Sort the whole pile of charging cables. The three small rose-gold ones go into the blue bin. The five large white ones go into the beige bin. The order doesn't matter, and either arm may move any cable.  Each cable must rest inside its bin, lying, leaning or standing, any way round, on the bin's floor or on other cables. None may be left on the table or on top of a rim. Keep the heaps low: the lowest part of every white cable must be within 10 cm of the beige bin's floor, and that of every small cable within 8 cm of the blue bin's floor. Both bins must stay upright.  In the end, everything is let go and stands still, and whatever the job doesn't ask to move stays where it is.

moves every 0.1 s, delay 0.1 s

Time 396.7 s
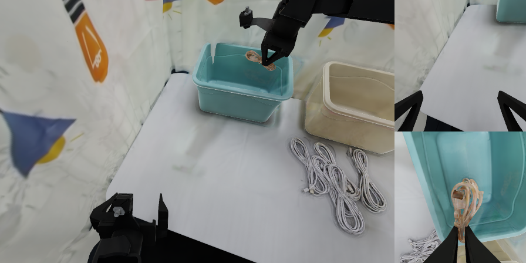C559 R544587356493599511537492593008e604515302 L464615272493553585599512501099e442585159

R488513521500497500492
R487521524501496500492
R483528526500496499492
R487524514
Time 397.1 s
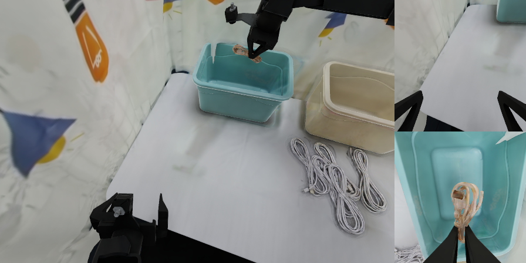C559 R537590365490599513528490595008e594517308 L464615272493553585599512501099e442585159

R497529508
R503536505
R505547502498501499492
R500538499
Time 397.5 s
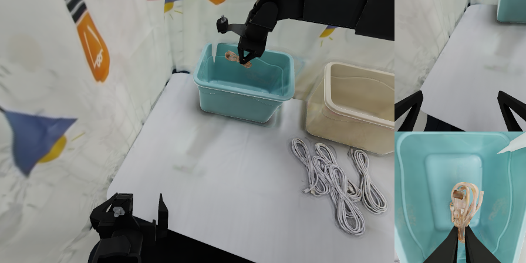C559 R534600369490599514527489596008e587522311 L464615272493553585599512501099e442585159

R499533499
R500535502
R502541501e489529502
R502538496497501498492e491528501
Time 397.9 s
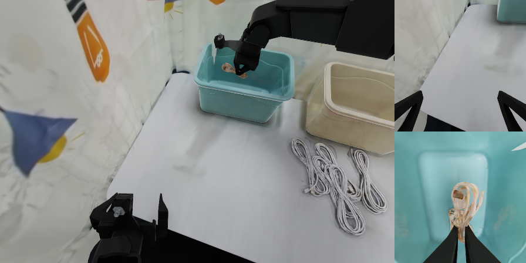C559 R534612370491599514526489596008e584528312 L464615272493553585599512501099e442585159

R499532496498502501492
R499522502
R499519502
R500521499
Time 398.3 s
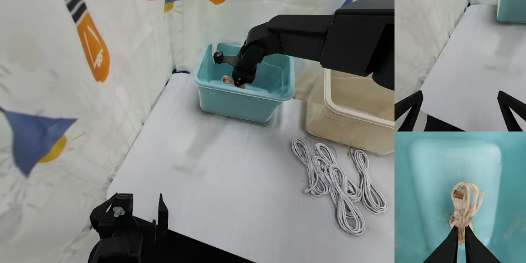C559 R535622369491599513526489596008e581536312 L464615272493553585599512501099e442585159

R500522497
R501517498
R501514499
R501514499
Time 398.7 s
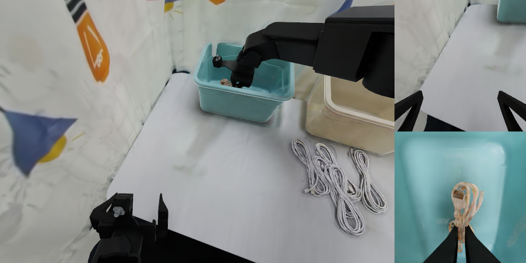C559 R534626369490599513526490596008e579538312 L464615272493553585599512501099e442585159

R500516498
R500516497
R501514496
R501511497498501499522
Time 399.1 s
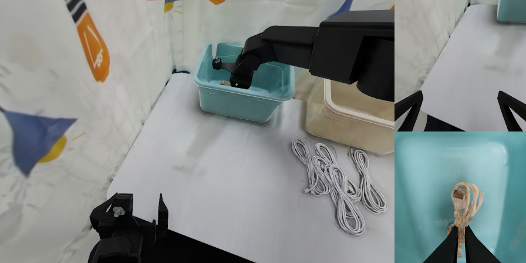C559 R534629370490599514527489596008e578540312 L464615272493553585599512501099e442585159

R501508498499501499522
R500508498499501499517
R500508496
R499507496
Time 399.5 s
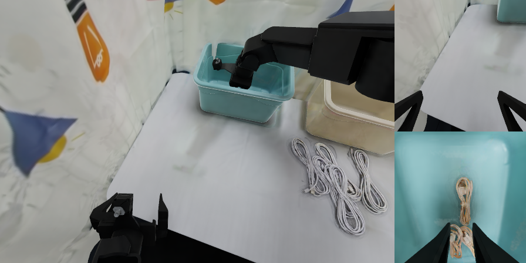C559 R534630370490599513527490596028e577540312 L464615272493553585599512501099e442585159

R500506497
R500504499
R501501500
hold
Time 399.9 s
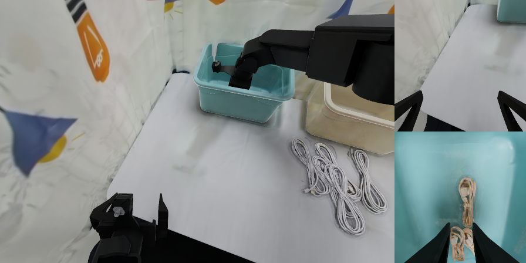C559 R534631369491599513527490596029e577541312 L464615272493553585599512501099e442585159

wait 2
R500481499
R500462500
R499441503
R503428509503500502500
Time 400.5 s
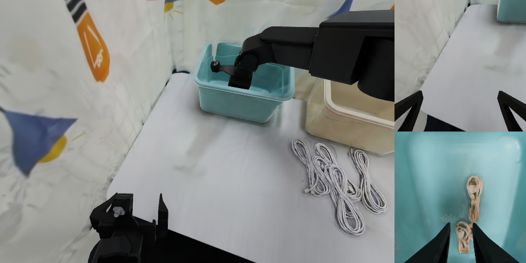C559 R534626366493599509527493596029e579538312 L464615272493553585599512501099e442585159

R505428503503501502500
R507435495503502501500e534475488
R512455482501505501524e540487483
R515469476501508503524
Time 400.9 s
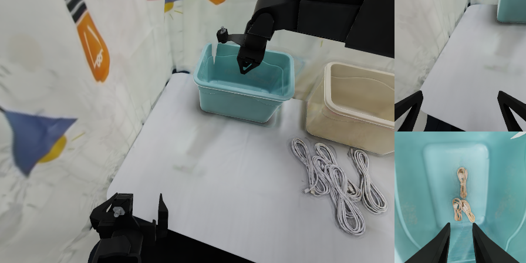C559 R537601367494599511532491594034e590527310 L464615272493553585599512501099e442585159

R518477471500507501513
R511482480500503501500
R511486482501504501500
R516487478501509500500
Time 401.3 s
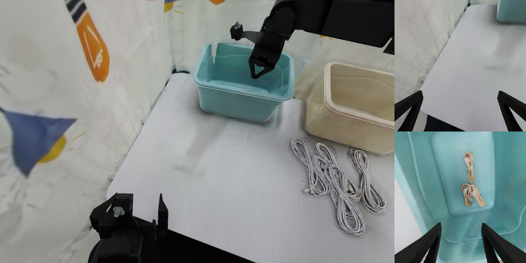C559 R544597357495599510542493590052e603525303 L464615272493553585599512501099e442585159

R522488469501509500500e531487478
R517491478501505501500e522485484
R516492478500504500500
R519495475500509500500
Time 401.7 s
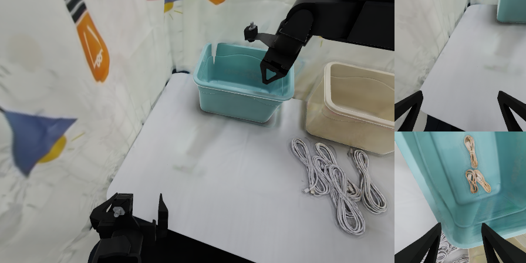C559 R550594349496599510552493585052e610522298 L464615272493553585599512501099e442585159

R524497467500510500500
R518498475499506500500
R514503474498505500500
R517506472499509500500e516494482
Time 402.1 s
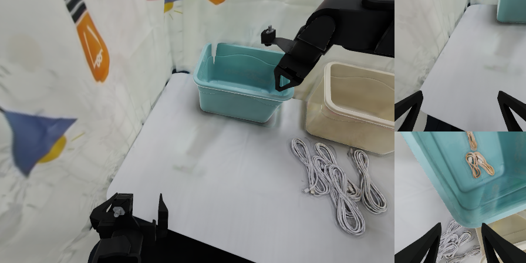C559 R557593341498599511563493577052e619521291 L464615272493553585599512501099e442585159

R523507464498510500500e521494476
R520502474499506499500
R514500479500506501500
R516505476500509501500
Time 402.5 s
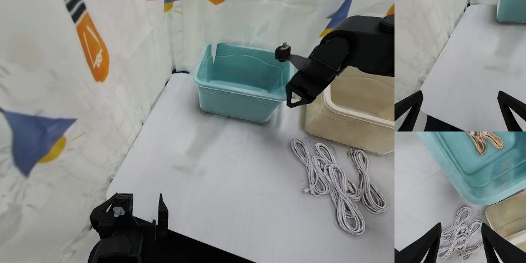C559 R565597330501600507573495569052e625521284 L464615272493553585599512501099e442585159

R522509468499510501500
R516507475499507500500
R514507476499506500500
R516509475499508501500
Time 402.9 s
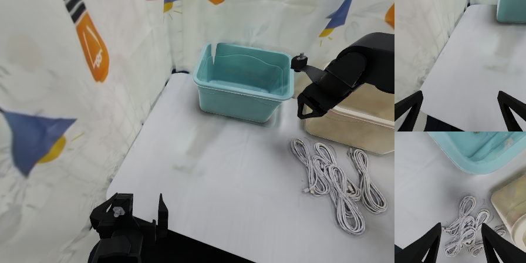C559 R572600322501600507581495558052e630522277 L464615272493553585599512501099e442585159

R523513468498510500500
R518509476498508500500
R513508476499506501500
R516510475500509501500
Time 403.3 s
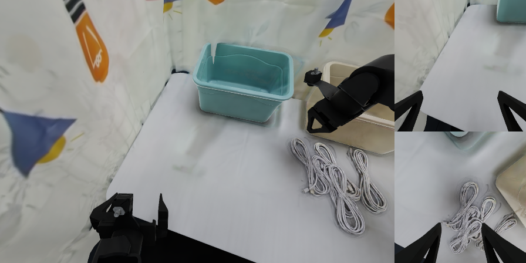C559 R578604313501600506588496547052e635523269 L464615272493553585599512501099e442585159

R522514466498511500500
R516509474498507500500
R513507476498507501500
R516509475499510501500
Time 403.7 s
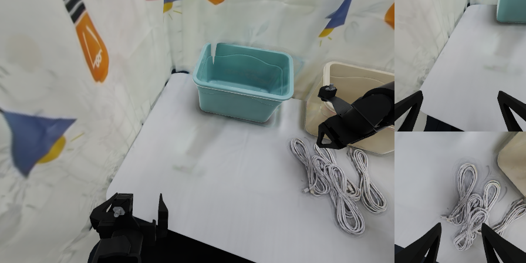C559 R585609304502600504593497535052e638524262 L464615272493553585599512501099e442585159

R522513467498511501500
R516508475498507500500
R515507477498507500500
R515509476500509501500
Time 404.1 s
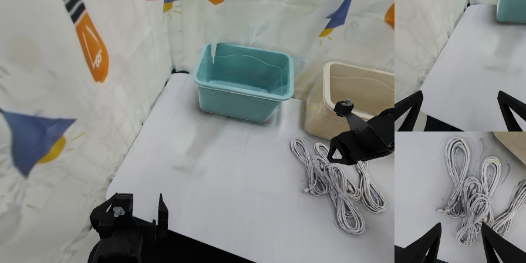C559 R592614295501600503597498523052e641524254 L464615272493553585599512501099e442585159

R522512468498511500500
R517508475498508500500
R512505482499506500500
R510504484500506501500
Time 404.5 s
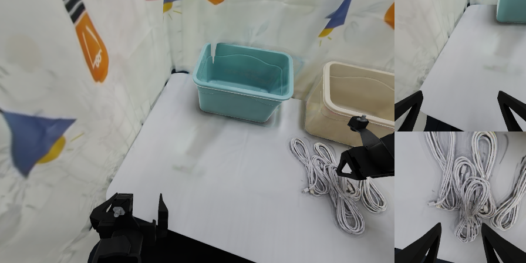C559 R598618287501600501599499512052e643523249 L464615272493553585599512501099e442585159

R512505482499506500500
R512504484499505500500
R507503488499504500500
R509502490499504499500
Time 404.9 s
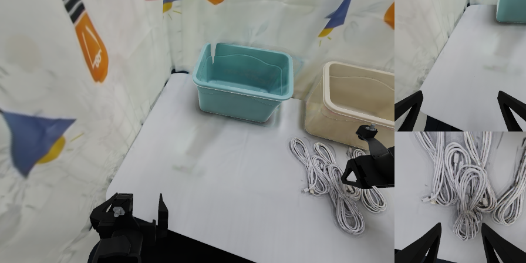C559 R601621282500600501600500505052e644522245 L464615272493553585599512501099e442585159

R507501492500503500500
R508501492500504500500
R508501491499504500500
R509502492499503499500
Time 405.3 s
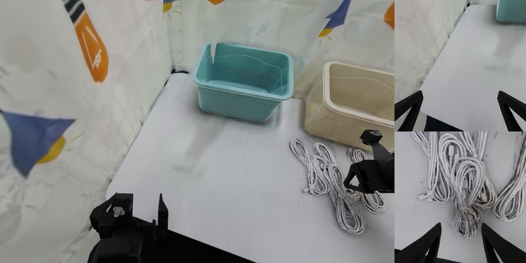C559 R602622279499600500600501501052e644522243 L464615272493553585599512501099e442585159

R508501495
R507500496
R506499498
R506499498
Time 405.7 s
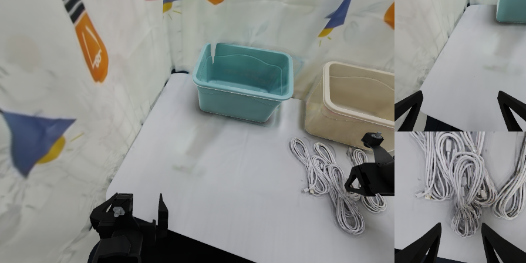C559 R603623278499600500600501500052e644521243 L464615272493553585599512501099e442585159

R506499498
R506499498
R505499499
R503500500
hold
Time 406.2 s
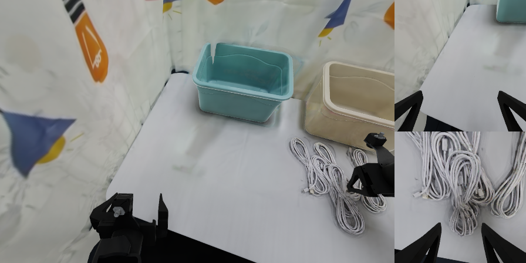C559 R604622277500600500600500499052e645521242 L464615272493553585599512501099e442585159

hold
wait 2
R499512498
R498524496501501501500
R497529494
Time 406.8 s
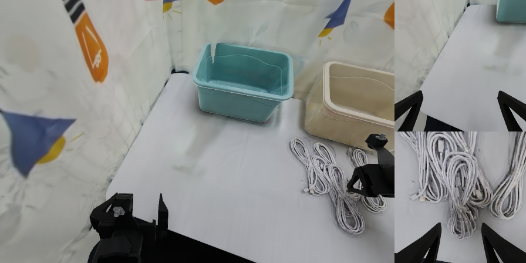C559 R606625277500600501600500497052e644522243 L464615272493553585599512501099e442585159

R493526498
R493522502
R495520501
R495518502
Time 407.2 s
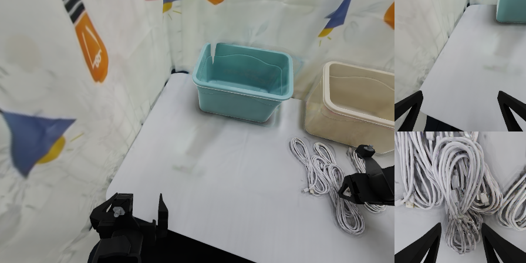C559 R605635275500600501600500496052e643527248 L464615272493553585599512501099e442585159

R495518502
R494511503
R494505502
R495501503
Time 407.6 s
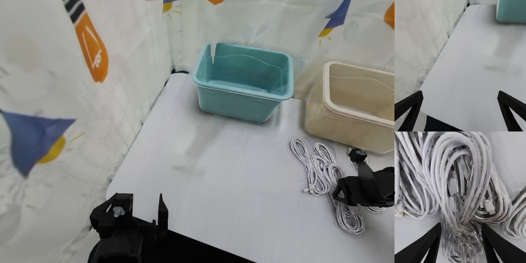C559 R605640275500600500600500496052e642530251 L464615272493553585599512501099e442585159

R495501503
R495501503500499501460
R495501503500499501460
R494501503500499501462
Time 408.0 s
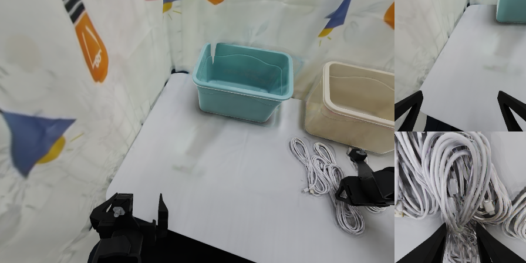C559 R605640275500600500600500496035e642530251 L464615272493553585599512501099e442585159

R496500503501499500468
R496500502500499500468
R496500502500499501468
R496486502
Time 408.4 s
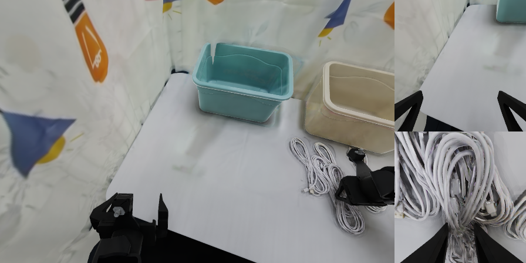C559 R605640275500600500600500497033e642530251 L464615272493553585599512501099e442585159

R497472502
R497459503502495501490
R502452502503492500490
R501449501503488501490
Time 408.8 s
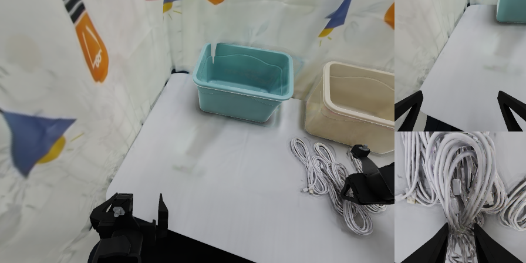C559 R604631274500600497600500503033e643525247 L464615272493553585599512501099e442585159

R498446502503484501490
R499464504504492500490
R499484505504499501490
R498495501
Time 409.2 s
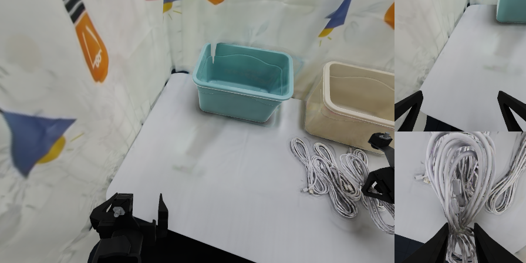C559 R605617274500600499598500518032e645517235 L464615272493553585599512501099e442585159

R500496501
R500496502
R501495502
R499496502
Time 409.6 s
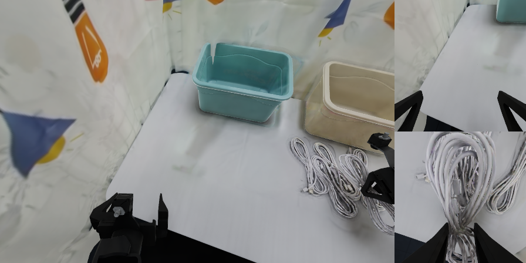C559 R604617274499600499598501519032e645517235 L464615272493553585599512501099e442585159

R500497501
R500498500
R501498500
R501498500
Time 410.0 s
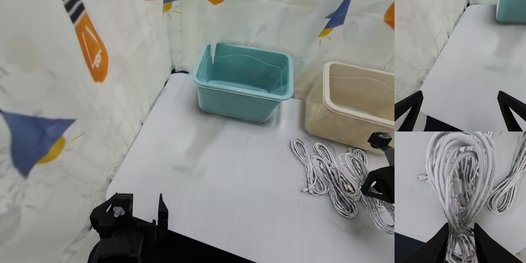C559 R604616275499600499598501519032e645517235 L464615272493553585599512501099e442585159

hold
hold
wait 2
R504485510500494499490
R509471519500488497490
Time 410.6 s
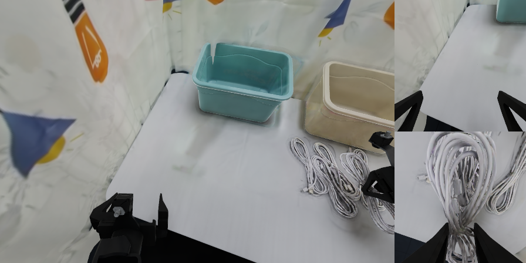C559 R604615274499600498598502521032e645516234 L464615272493553585599512501099e442585159

R517460533504487496490
R520460535503485496490
R526465541504485495490
R527469543505486496490
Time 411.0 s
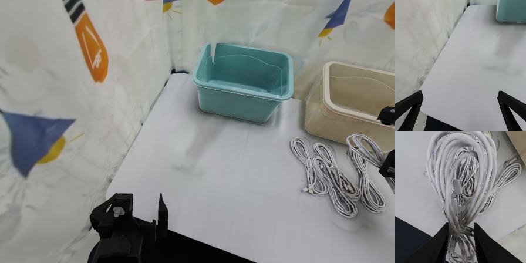C559 R606601283501600498590500543032e645513229 L464615272493553585599512501099e442585159

R526478541504488496490
R523485541503490496490
R517490536501491497490
R518493537502491497490
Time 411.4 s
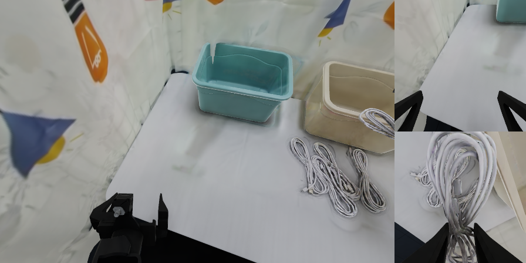C559 R615591298505600503578494563032e645514231 L464615272493553585599512501099e442585159

R520495538502490497490
R520496538502491498490
R520498540503491498490
R521499540502491498490
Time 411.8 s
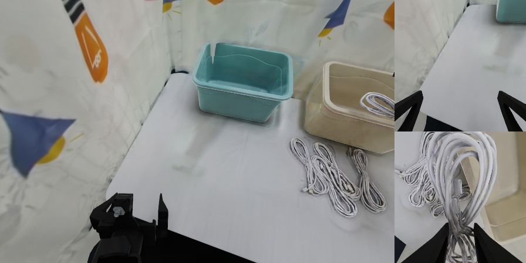C559 R620589310507599507565490575032e645515239 L464615272493553585599512501099e442585159

R521500540501491498490
R514500528502496498490
R514500527502497499490e496507520
R516501531501491499490
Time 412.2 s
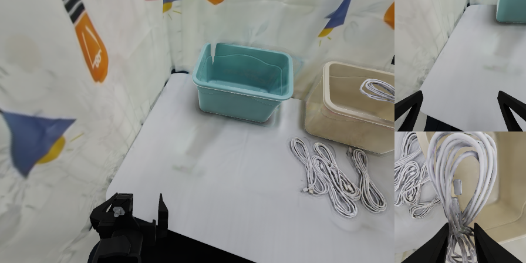C559 R626588322508599511554487583032e643517249 L464615272492553585599512501099e442585159

R519505539501492499490
R512505525500496499490
R513506524501497499490
R515508530501491499490
